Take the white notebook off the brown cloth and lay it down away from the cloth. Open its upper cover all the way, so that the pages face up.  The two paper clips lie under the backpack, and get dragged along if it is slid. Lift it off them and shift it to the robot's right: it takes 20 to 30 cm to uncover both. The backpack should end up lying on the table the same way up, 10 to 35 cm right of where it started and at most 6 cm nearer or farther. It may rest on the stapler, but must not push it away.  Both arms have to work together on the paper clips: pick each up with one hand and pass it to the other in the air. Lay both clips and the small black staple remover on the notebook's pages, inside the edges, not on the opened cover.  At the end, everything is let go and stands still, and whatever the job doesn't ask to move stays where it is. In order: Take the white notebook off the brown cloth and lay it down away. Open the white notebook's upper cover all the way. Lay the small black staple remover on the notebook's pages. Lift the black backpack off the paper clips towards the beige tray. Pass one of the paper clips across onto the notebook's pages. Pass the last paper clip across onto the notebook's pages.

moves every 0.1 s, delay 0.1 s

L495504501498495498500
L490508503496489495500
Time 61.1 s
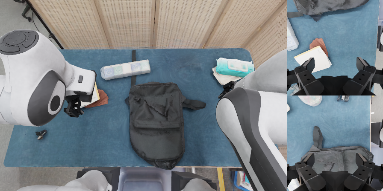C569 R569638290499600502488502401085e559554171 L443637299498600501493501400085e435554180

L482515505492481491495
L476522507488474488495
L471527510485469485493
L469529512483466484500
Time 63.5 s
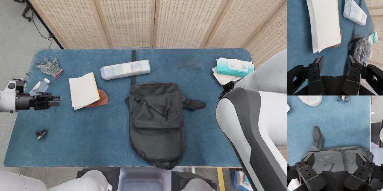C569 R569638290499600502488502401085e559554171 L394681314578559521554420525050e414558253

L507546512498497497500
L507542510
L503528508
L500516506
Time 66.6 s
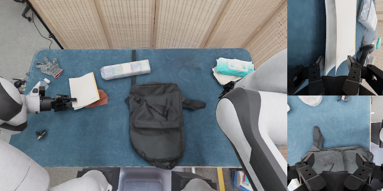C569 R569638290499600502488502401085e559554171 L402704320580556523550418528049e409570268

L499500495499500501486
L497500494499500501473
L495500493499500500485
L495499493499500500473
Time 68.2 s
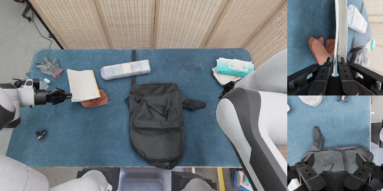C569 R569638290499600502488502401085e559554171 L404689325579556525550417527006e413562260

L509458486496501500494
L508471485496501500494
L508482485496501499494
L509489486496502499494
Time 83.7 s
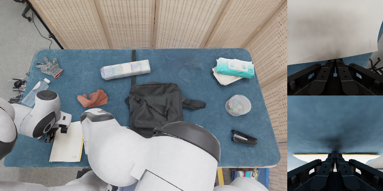C569 R420709269426568502497499400001e512571239 L378709271467585459513461409002e425553249

R498503504 L520497497
R498503504 L519497497
R498503504 L518497496
R498503504 L518497496
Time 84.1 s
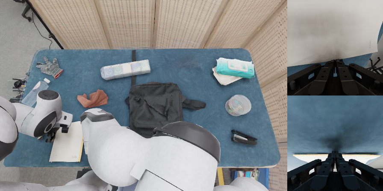C569 R420709269426568502497499400001e512571239 L378709271466585459513461409002e425553249

R498503504 L518497496
R498503504 L517497496
R498503504 L516497495
R498503504 L515497495
R498503504 L500500500500500500498
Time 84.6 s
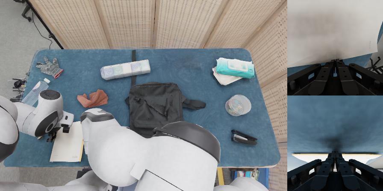C569 R420709269426568502497499400001e512571239 L379709271466585459512460409002e425553249

R498503504
R498503504
R498503504
R498503504 L500498500
R498503504 L501497500
R498503504 L502497500
R498503504 L504497499500500499498
R498503504 L506496499
R498503504 L508496498500500498498
R498503504 L508496498
R498503504 L508496498
R498503504 L508496498
R498503504 L507496498
R498503504 L506496498
R498503504 L503496498
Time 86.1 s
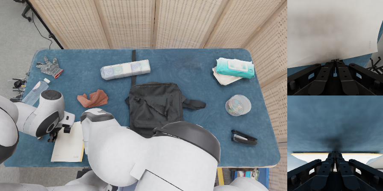C569 R420709269426568502497499400001e512571239 L381709271466585459511460409002e426553249

R498503504 L503497498
R498503504 L503498498
R498503504 L503499498
R498503504 L502500498
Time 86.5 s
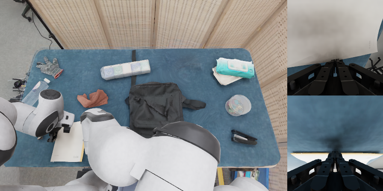C569 R420709269426568502497499400001e512571239 L381708271467585459512461409002e426552248

R498503504 L502501498
R498503504 L502501498
R498503504 L502501498
R498503504 L502501498
R498503504 L502501498
R498503504 L502501498
R498503504 L502501498
R498503504 L504501498
R498503504 L506501498
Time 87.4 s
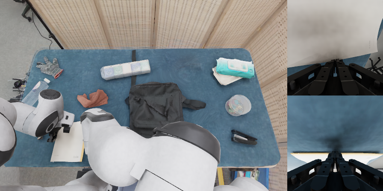C569 R420709269426568502497499400001e512571239 L381708271467585459512461409002e426552247

R498503504 L506501498
R498503504 L506501498
R498503504 L506501498
R498503504 L506501498
R498503504 L506501498
R498503504 L506501498
R498503504 L506501498
R498503504 L506501498
R498503504 L506501498
R498503504 L506501498
R498503504 L506501498
R498503504 L506501498
R498503504 L506502498
R498503504 L507498498
R498503504 L507494498
R498503504 L507492498500500497498
R498503504 L507490498500500494498
R498503504 L507490498499500487498
R498503504 L507490498500500480498
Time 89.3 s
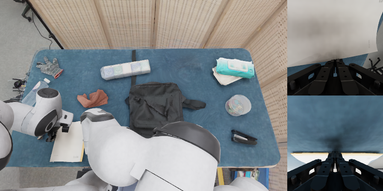C569 R420709269426568502497499400001e512571239 L381706271468585458511460409002e426551245

R498503504 L507491498500499474498
R498503504 L508491498500499470498
R498503504 L508492498499500469498
R498503504 L509493498498501468498
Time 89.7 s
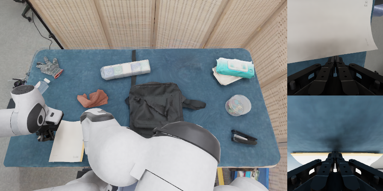C569 R420709269426568502497499400001e512571239 L382701271493591459500459409002e424549239

R498503504 L509495498497501468498
R498503504 L510496498496501468498
R498503504 L509499498495501468498
R498503504 L508502498494501468498
